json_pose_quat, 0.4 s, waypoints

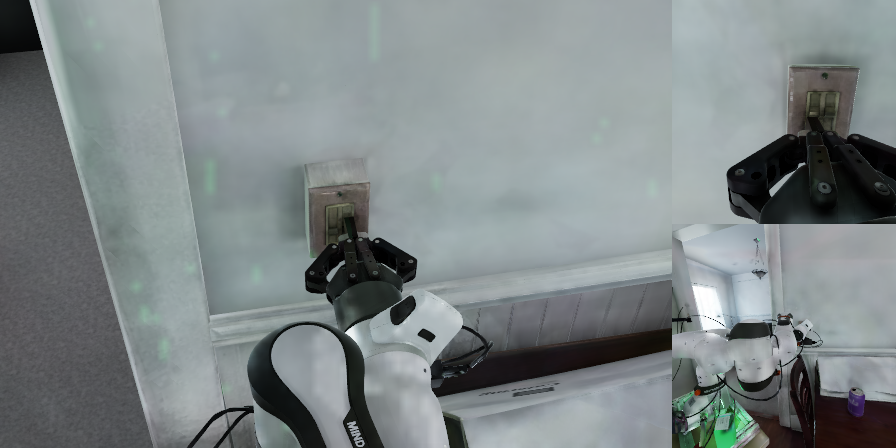R 676 -81 363, 88 47 -3, -47 88 0, 0. Camera -23 -308 1110, 67 23 -71, 33 -94 0
{"arm": {"position": [0.676, -0.081, 0.363], "rotation": [0.676, -0.174, 0.696, 0.167], "gripper": 0.000}}

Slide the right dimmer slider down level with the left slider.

{"arm": {"position": [0.637, -0.104, 0.387], "rotation": [0.674, -0.173, 0.698, 0.168], "gripper": 0.054}}
